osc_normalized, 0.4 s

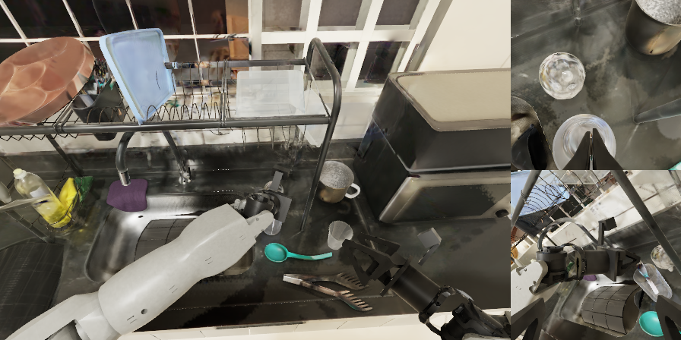R 385 -149 309, 77 64 -6, 46 -61 -64, 89. L 587 -11 164, 63 -31 -71, -43 -90 1, 2. Base. Head 0 49. Camera 158 59 786, 66 -1 -75, -1 -100 0

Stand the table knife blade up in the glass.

[0.000, 0.000, 0.000, 0.000, 0.000, 0.000, -0.99, 0.015, -0.019, -0.070, 0.049, 0.094, -0.013, 1.00, 0.000, 0.000, 0.000, 0.000, 0.000]
